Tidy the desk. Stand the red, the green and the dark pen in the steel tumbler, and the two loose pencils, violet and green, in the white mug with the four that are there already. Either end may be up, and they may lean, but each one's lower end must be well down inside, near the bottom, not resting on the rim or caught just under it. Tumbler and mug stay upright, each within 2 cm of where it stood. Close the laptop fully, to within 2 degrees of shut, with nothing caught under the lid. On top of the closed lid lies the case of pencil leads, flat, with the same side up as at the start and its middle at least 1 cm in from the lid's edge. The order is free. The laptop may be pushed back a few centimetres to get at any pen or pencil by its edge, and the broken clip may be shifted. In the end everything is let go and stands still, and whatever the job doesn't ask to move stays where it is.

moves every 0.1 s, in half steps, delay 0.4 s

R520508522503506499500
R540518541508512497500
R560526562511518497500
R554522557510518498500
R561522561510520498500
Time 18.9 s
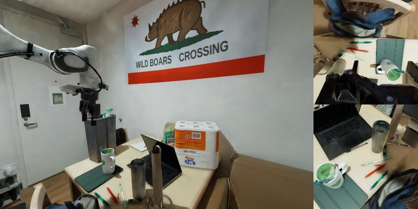C507 R421544398487599501421489560089e350468309

R566520568511522497500
R574520574513524497500
R560516562510520498500
R564518564510520498500
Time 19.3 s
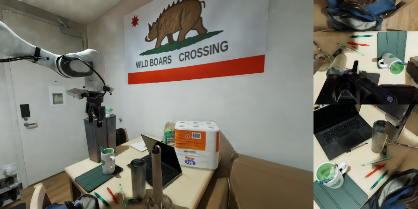C507 R428549405489599506424488564089e354468313

R566518568511520497500
R574520574512522495500
R561516561511518497500
R565518562511520497487
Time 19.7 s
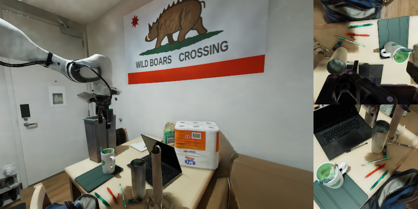C507 R436552413491599511430486570089e359469320

R567518566512522495487
R574520574512524495489
R561516561509520496500
R564518564509518496486
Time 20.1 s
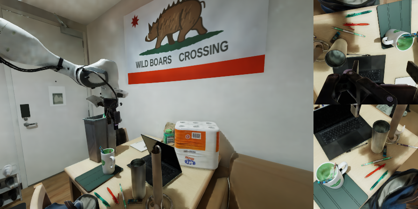C507 R444556421495599516435484575087e364470326

R568518569510520494486
R575520577513522493489
R562516563510518494500
R563520566510518494487
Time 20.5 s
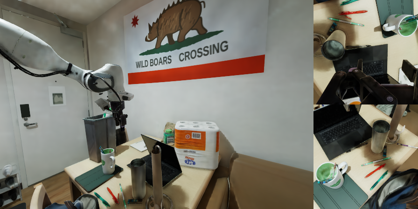C507 R452559429499598520442483580074e369473332

R567520571510520494487
R572520578513522493489
R560516567510518494500
R561518570510518494487
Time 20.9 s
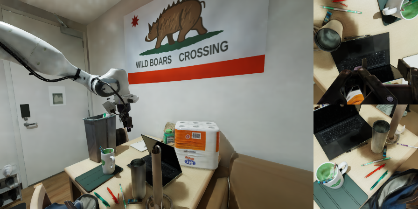C507 R460563437504597524448482583060e374476338

R565518574510520494487
R573520580511522492489
R562518568508518493500
R566520568509518491487
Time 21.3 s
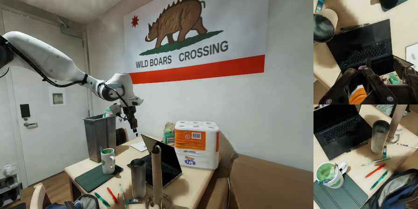C507 R468567445509596527454480587047e379480344

R570520570507520490487
R578520576508522488489
R566516563505518489500
R569520567506518488487
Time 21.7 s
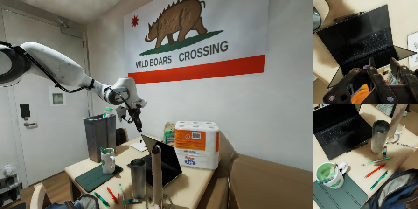C507 R476570454514594530461477589033e384486351

R573520567505518487487
R581522573506520485487
R569516563505516487500
R569526563505516487491
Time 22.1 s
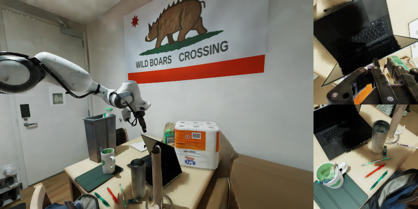C507 R483574462519593532468475591022e388493358

R571534563505518487491
R573536564504518484493
R558556553503514486500
R542574540502510488500
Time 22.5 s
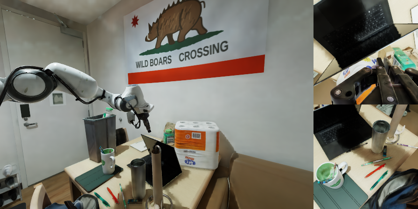C507 R491577470525591533474474593007e392502364

R529564526502508492500
R505556498498506495500
R485546477496504498500
R478528473
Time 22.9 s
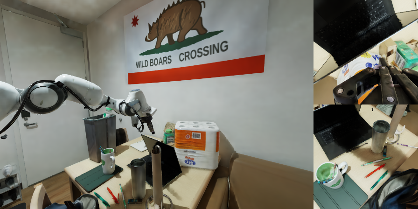C507 R497586477530590532479473594000e396512370

R461530458492504503500
R447536441489504508500
R449530442489504508500
R444538438488502510500
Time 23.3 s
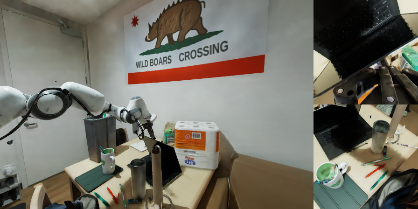C507 R497596477531590531480474594000e396515372

R440546433486502511500
R447540441488502510500
R447548441488502510500
R445554440487502511500
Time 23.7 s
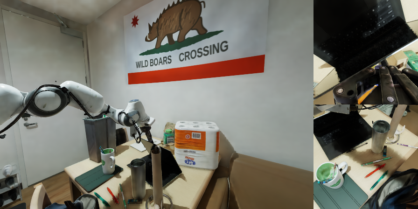C507 R492601472528592528481477595000e395513371

R454546449489502508500
R455554452488502510500
R457560453487502511500
R464550461490502511500
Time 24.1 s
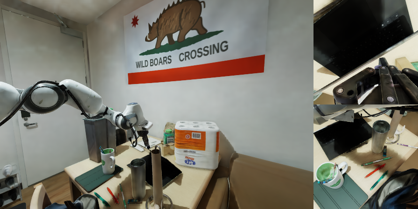C507 R486609466523595523483481597000e393510371

R465560464489502512500
R466572469486500513500
R473562475489500512500
R478566482490500511500
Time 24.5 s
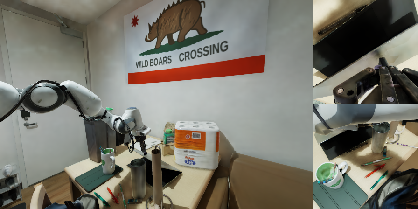C507 R481618461519597518484485598000e393510371

R482564486492502512500
R488550492493502510500
R493546496493502510500
R497540501495502509500
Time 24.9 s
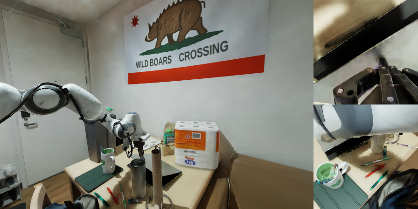C507 R477627457514598513484490598000e393513372

R499536502495502509500
R500526504498502508500
R502522505499502506500
R502520505499502506500
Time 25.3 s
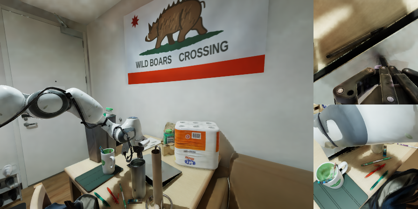C507 R475635455511599509484493598000e395516373

R500518504499502506500
R500520504499502506500
R500520504499502506500
R500518504499502506500
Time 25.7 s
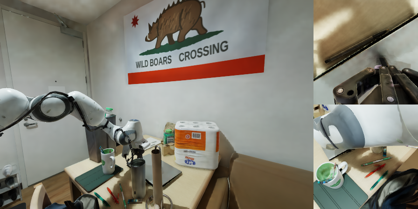C507 R475639455510599507484494599000e396520374

R500516504499502506500
R500516504
R500516504
R498516504
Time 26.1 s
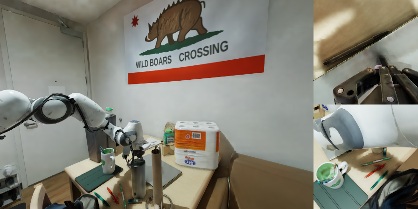C507 R475641455509599506484495599000e396521375

R498516504
R498516504
R498516504
R498516504
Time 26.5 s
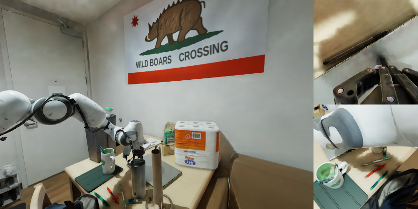C507 R476641455508600506484495599000e397522375

R497516501
R497516501
R497516501
R497516501
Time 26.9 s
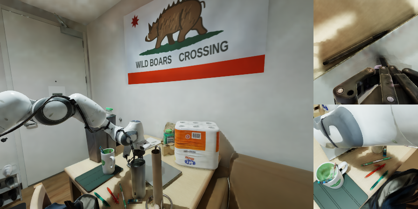C507 R476641455507600506484495599000e397522375

R497516501
R497516501
R497516501
R494494499
R493474496499498502500
R478472477495492504500
R465470459494486508500
R452470444491478509500
R444472430490474511500
R443476428491476509500
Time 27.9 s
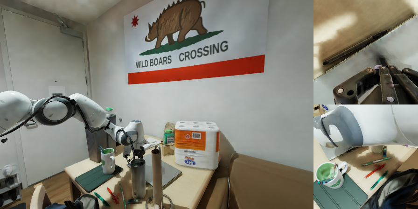C507 R476641455507600506485495599000e397522374

R444482429491476509500
R455492443493482505500
R467500456494488504500
R476508468496492500500
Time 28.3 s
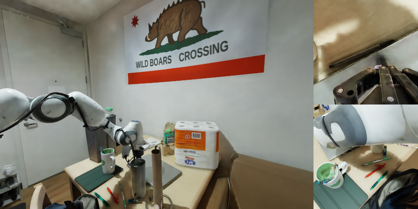C507 R471641450503600503476498597000e396518373

R482518473497494501500
R483518476497494501500
R483518476497494501500
R483518476497494501500
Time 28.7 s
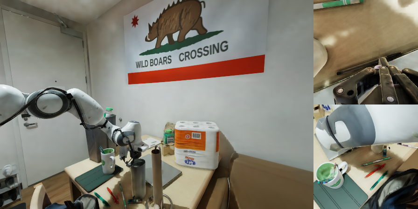C507 R467641446500600501471499596000e396515372

R483518476497494501500
R488518480496494500500
R494518486496494500500
R500518491496494500500
